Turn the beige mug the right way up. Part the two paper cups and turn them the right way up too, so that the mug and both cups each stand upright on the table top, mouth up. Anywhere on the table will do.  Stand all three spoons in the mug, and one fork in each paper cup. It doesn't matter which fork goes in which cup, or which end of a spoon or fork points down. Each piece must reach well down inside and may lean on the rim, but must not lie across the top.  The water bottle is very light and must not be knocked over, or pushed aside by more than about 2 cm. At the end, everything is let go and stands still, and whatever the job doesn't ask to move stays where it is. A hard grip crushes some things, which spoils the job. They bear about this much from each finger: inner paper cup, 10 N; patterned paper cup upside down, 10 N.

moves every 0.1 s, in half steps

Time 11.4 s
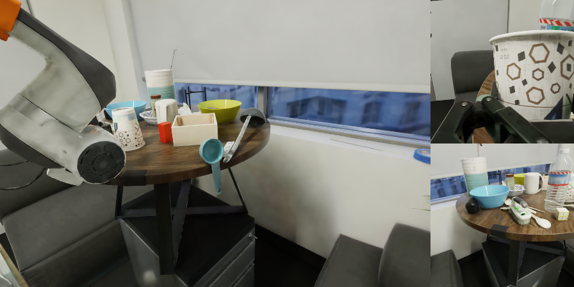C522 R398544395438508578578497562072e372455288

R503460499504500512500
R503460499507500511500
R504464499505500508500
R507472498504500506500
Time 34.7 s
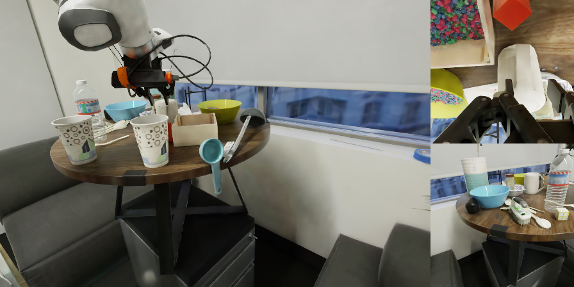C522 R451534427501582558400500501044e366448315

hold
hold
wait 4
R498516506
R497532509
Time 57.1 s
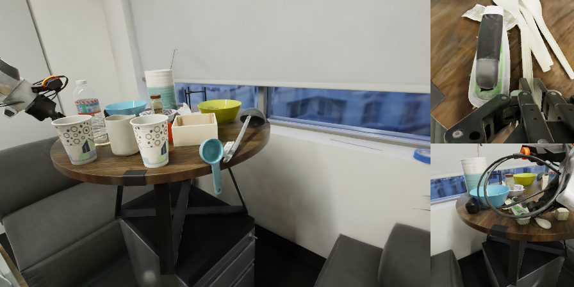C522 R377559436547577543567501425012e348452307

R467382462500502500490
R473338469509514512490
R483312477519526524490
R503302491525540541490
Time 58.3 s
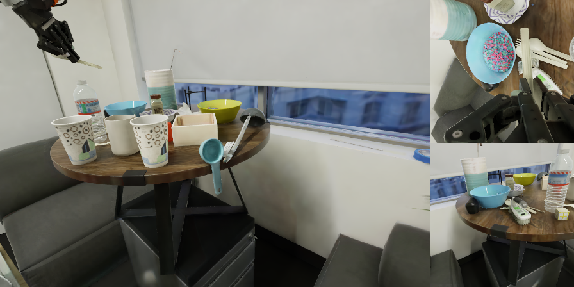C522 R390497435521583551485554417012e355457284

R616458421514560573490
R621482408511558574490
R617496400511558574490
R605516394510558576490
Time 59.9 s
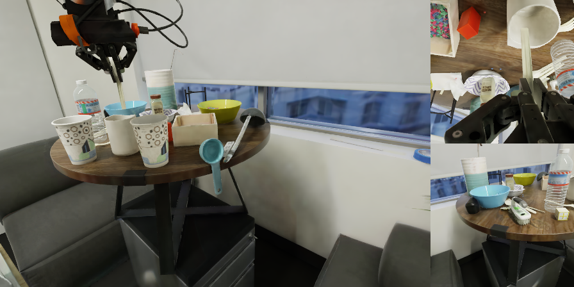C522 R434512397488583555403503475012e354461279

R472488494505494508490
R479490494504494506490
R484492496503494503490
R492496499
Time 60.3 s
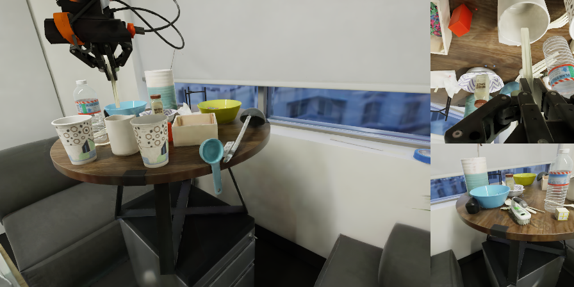C522 R431511396484581556404500473012e353462278

R495500502
R499502504
R501504504
R503502503
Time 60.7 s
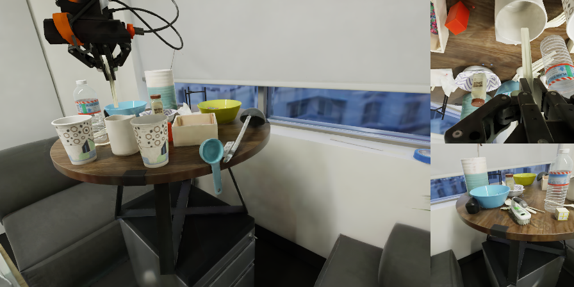C522 R430511396483581556404500472012e354462277

R504502501
R506500502
R506500502
R506500502
R506500502
R506500502
R504500501
R504520501
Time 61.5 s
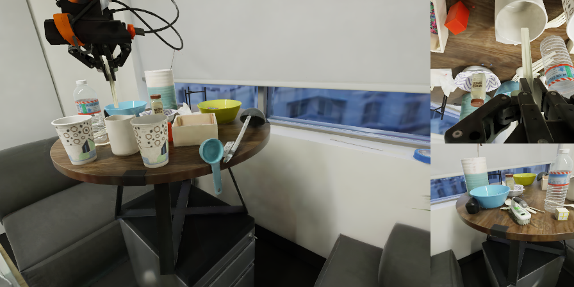C522 R430511396483581556404500471012e354462277

R504540501
R504576501
R504606501
R502616501
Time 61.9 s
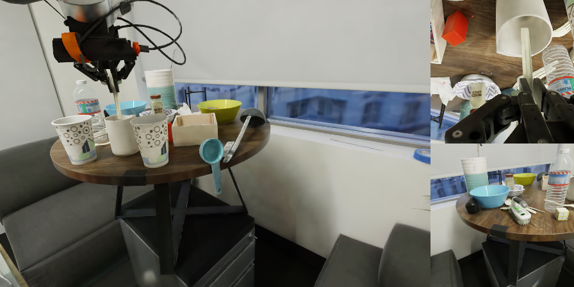C522 R431521397483581555404499471012e355461278

R499616502
R499596502
R499578502
R499556502
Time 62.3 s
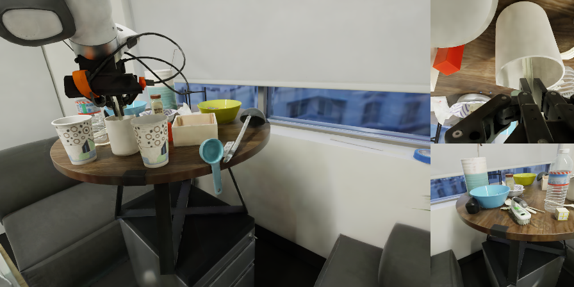C522 R431534396482582555404499471012e356460279

R499544504
R499528504503502499517
R498516506503502499517
R501508504503502497516
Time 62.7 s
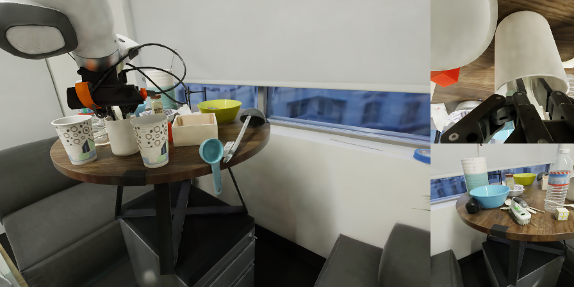C522 R431539396482582555404499472025e357460280

R501504504503502497507
R501502504
R499502504
R497502503
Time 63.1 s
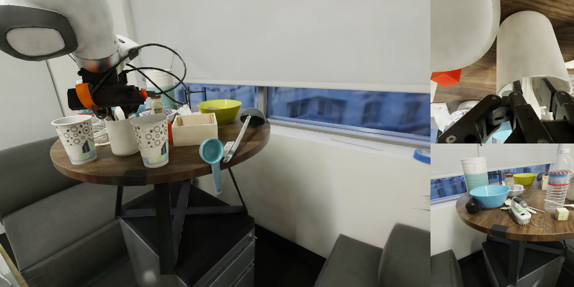C522 R431540396483581556404499472028e357460280

hold
hold
R498496499
R498494499
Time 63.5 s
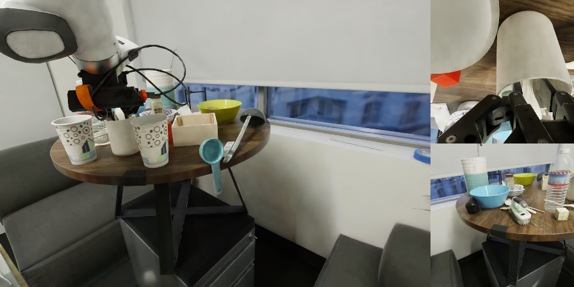C522 R431540397484581556404500472028e357460280

R498496499
R498496499
hold
hold
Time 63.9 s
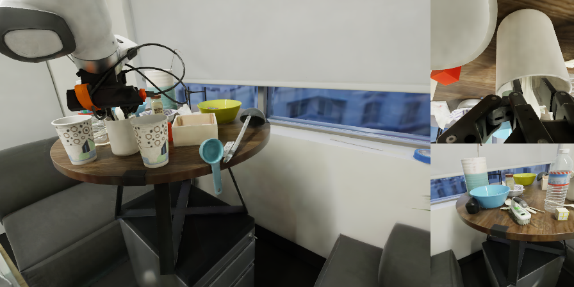C522 R431540397484581557404500472028e357460279

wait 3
R502482494
R503462486
R508418477
R512380466
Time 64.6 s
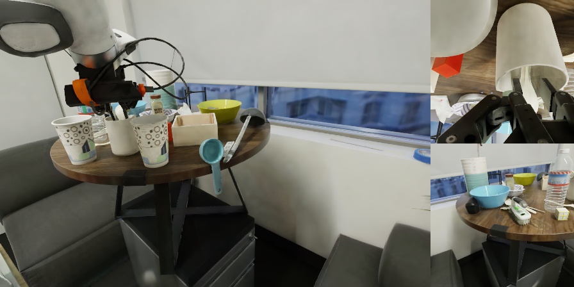C522 R431537397484580558404501472028e356461278

R539372493487506512475
R562382523475512521475
R544422571462516529479
R523460617452518533489
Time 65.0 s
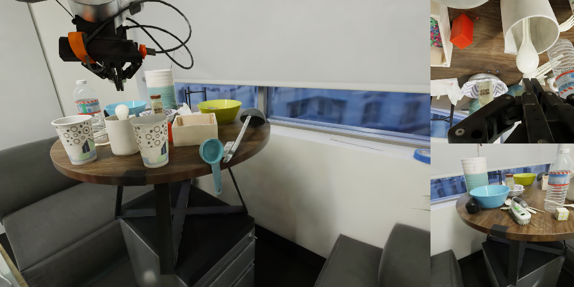C522 R435516398480580556403492477004e358459282

R484494654444518537500
R458510672441520538500
R446516672441522538500
R441516668444524537500
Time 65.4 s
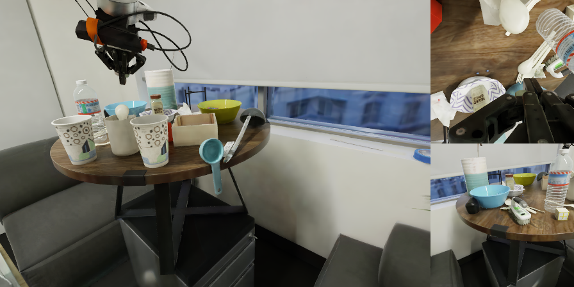C522 R427516420470587539405471491003e369450303

R436528653445524535496
R433540642445524533514
R427566624444524531500
R423586612442524530500
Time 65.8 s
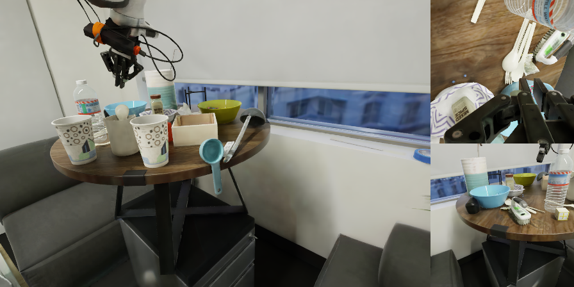C522 R415522440459588524411456510015e376449324

R421604595441524527491
R419614583444522526485
R431610566450520520489
R440600555458516517500
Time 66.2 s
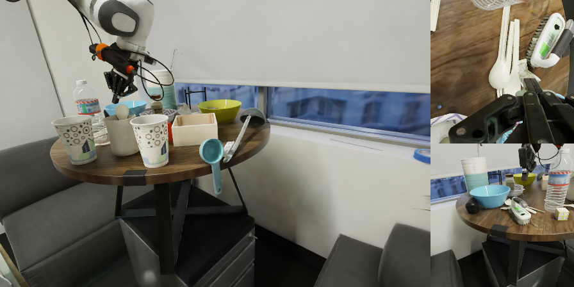C522 R403538450451587508418451529003e380452342

R455586537468512512500
R463574527475508510500
R475560516483506506500
R482552515488506504497
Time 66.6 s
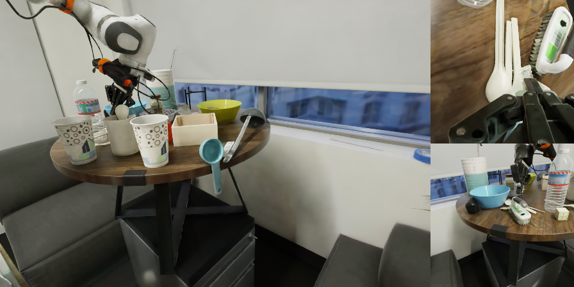C522 R398548453448585501421451536002e381455350

R489536513491504501514
R491524512493504502500
R492516510494504500500
R494514511494504500491
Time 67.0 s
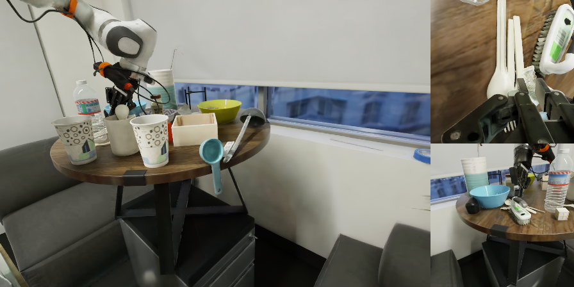C522 R397550453447585500421451537015e382456351

R495512509494504500486
R495512509494504500490
R495512509496504501500
R499510508
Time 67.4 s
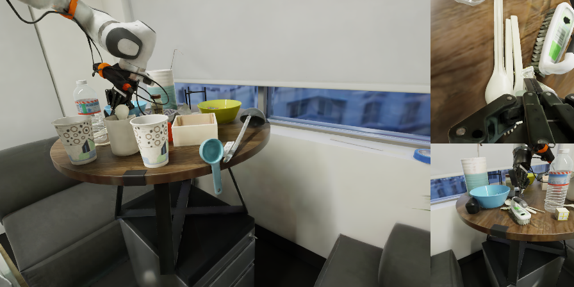C522 R396552454447585500422451539003e382456352

R502506505
R505502504
R504498501
R503496499
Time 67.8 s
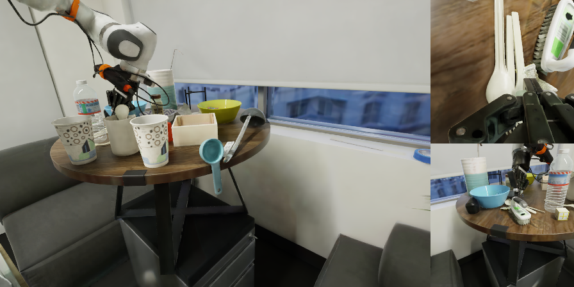C522 R396552455447585500422452540003e382456353

R501496498
hold
R499498497
R497498497
R497498497
R497498497
R499498497
R499498497
R499498497
R499498497
R499498497
R499498497
R499498496
R498506495
R494514493
R493522495
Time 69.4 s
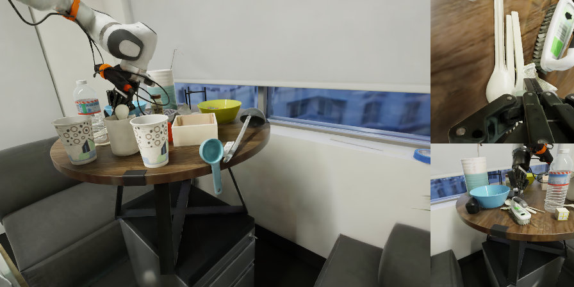C522 R396552455447585500422452540003e382456353

R491528495
R491530495
R495530496
R496526499
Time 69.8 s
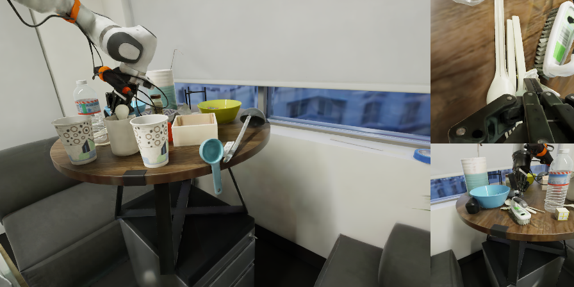C522 R395554454446584498422451540003e382456353

R499524502
R501522504
R501522504
R508522501505502498497
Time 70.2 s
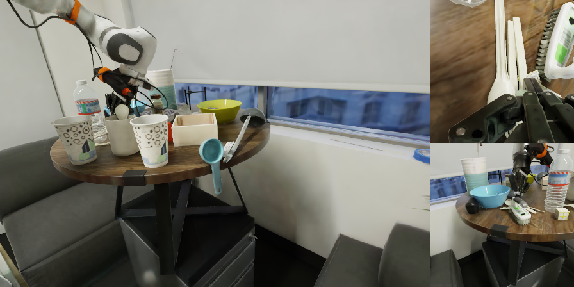C522 R395555453446584498423451541003e382457353

R513524498505504498497
R519524494503508497514
R524524494503510497500
R524524492501510496500
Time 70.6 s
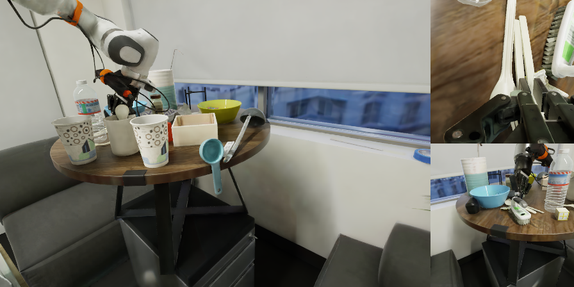C522 R397557452446584499424451543015e383457353

R523522489498512495491
R521522489495510492487
R521522490491510490490
R521522489488510487500
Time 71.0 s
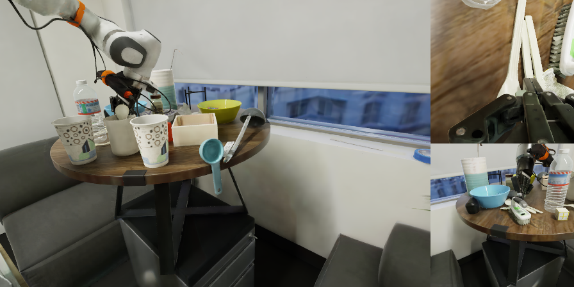C522 R399558451446584499426453548003e383457353

R526522488484512486500
R528520487482514485500
R528518487480514484497
R530516488478516484497
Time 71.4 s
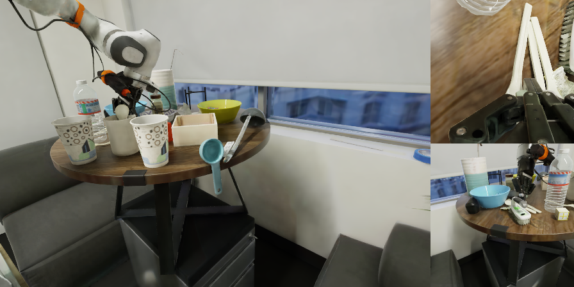C522 R401559449449586497428460556001e383457353

R530514488476516483500
R528512487478514484500
R528512489478512484500
R520510492483508488500
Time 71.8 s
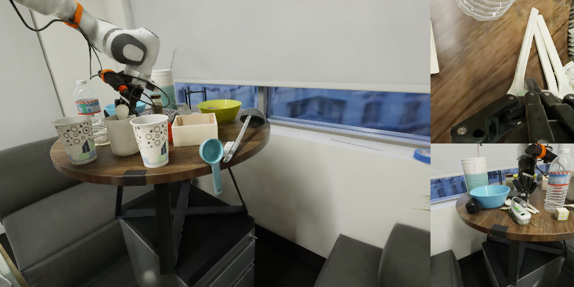C522 R404559448453588493430468564000e383457353

R516506497488504491500
R510496502492500493500
R508486503494498493500
R506476507494498493500
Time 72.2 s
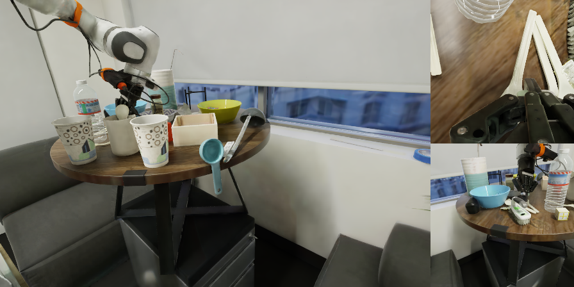C522 R404558448454589492431471566000e383457353

R504470508494498493500
R505474493485504488500
R504482478476508485500
R504486461467512479528
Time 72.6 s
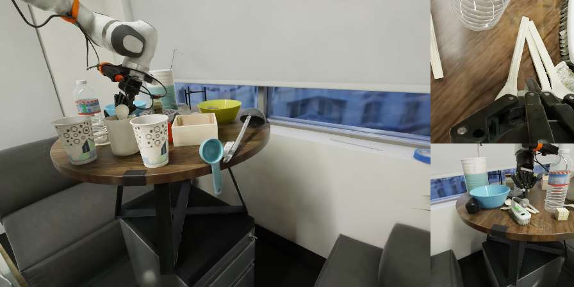C522 R404554447457589487432477570002e382457353

R503486452460514475528
R503486456464514476525
R504486465471512479516
R506490479482508485507
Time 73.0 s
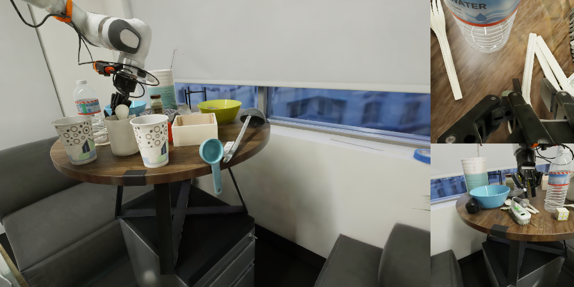C522 R403552441463589475436494577029e381457354

R509494486489504490500
R510496491493500491500
R511498493496500494500
R508498495496498494500
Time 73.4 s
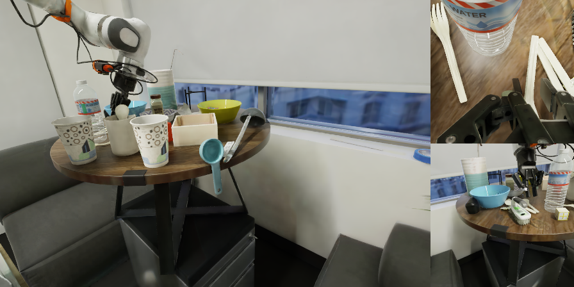C522 R403552441464589473437497578029e381457354

R508500495496498494500
R506500496498498495500
hold
hold
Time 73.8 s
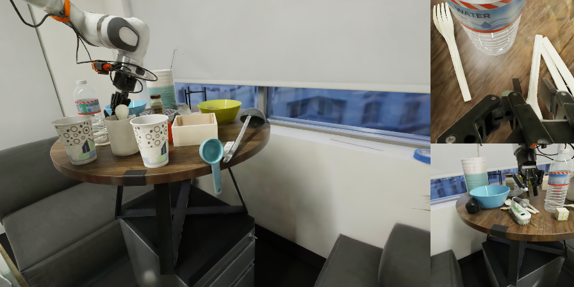C522 R404552440466590472436500577029e381457354

hold
hold
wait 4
R497500509500510500500
R492500516500520500500
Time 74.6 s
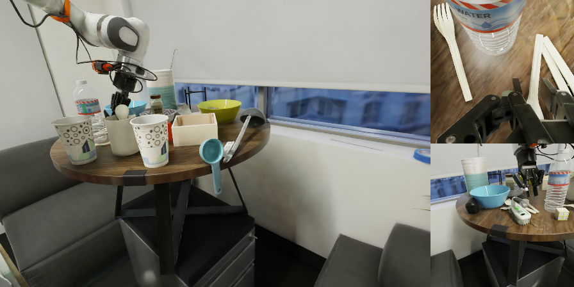C522 R404552440466590472438501578029e381457354

R491500520500524500500
R489500526502526501500
R490518522504520501500
R493534519506514502500
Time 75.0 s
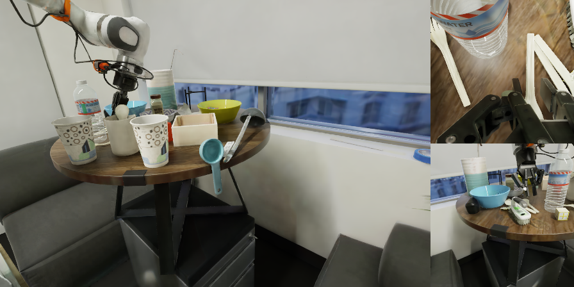C522 R403552441465590474445503584029e381457354

R495544515506508502500
R494550511505506504500
R493548508505506504500
R493542508505504504500
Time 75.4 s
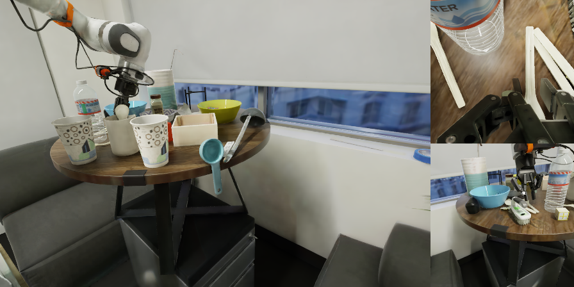C522 R403556442464590475447503585029e381457355

R493536508505504504500
R493530508505502504500
R493528508505502504500
R493526508505502504500
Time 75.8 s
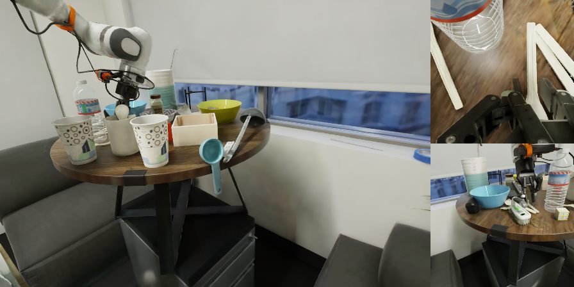C522 R403559442464590474447503585029e381458356

R493524508507502505500
R493522508508502503500
R493518508508502503500
R493516506507502505500
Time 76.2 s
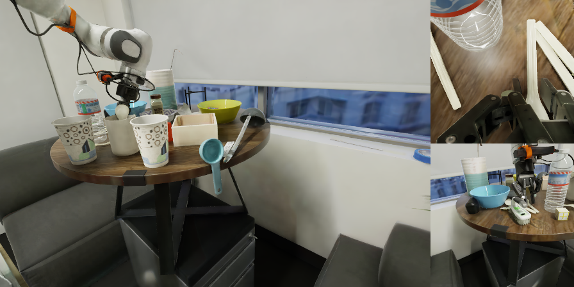C522 R403560442464590474447503585029e381458357

R492514505507502505500
R492514505507502505500
R495512502
R495512502
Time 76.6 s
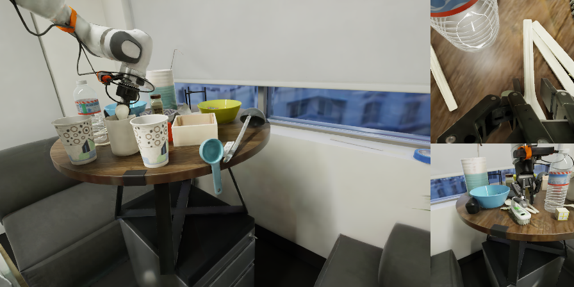C522 R403560443463590476448502586029e381458357

R496512499
R496512499
R497510497
R499510497
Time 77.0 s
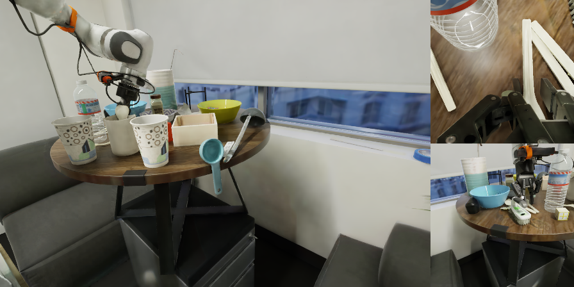C522 R403561443462590477448500586029e381458356

R499510497
R497510497
R497510497500498500472
R497510497500498500472
R497508497500498500475
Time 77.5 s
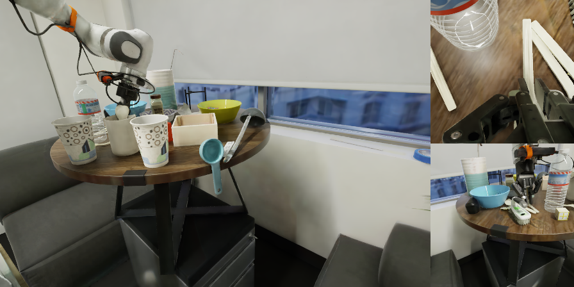C522 R403560443462590478448500586014e381458356

R497502497498498499485
R503482499498498499488
R506460500498498499488
R526418505500498500488
R543376509
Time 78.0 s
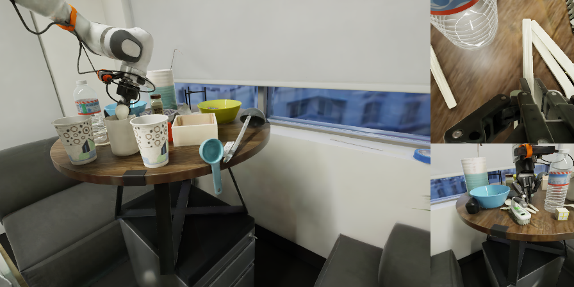C522 R404558444462590478448499586012e382458356

R552332515504494501490
R553308519506492500490
R546300521511488500490
R538300524511486500490
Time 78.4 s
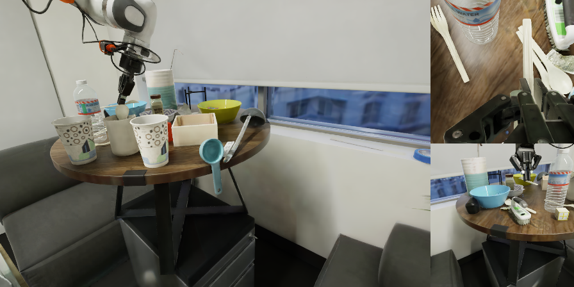C522 R410537447462591483447494584012e383457354

R534306523513484500490
R534312523515482501490
R538332506522478499490
R544354490526474499490
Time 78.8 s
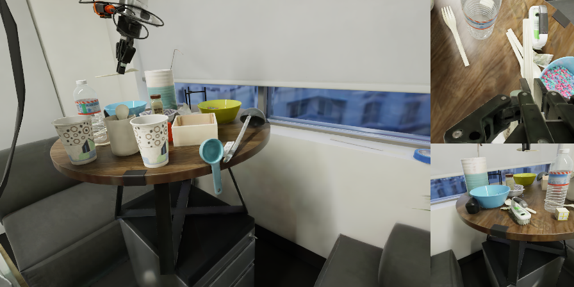C522 R415508450464593491439484578012e384456352

R552388457536466496490
R553408424543460492490
R555434384555452490490
R556456352565448485490
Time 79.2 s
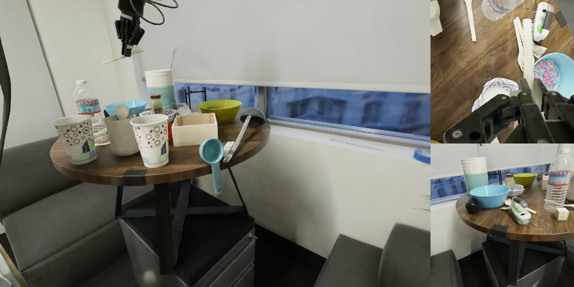C522 R426496443468594506424470558012e382453342

R545486331573444482490
R531508322576442479490
R507532328579440471490
R488550340581438466490
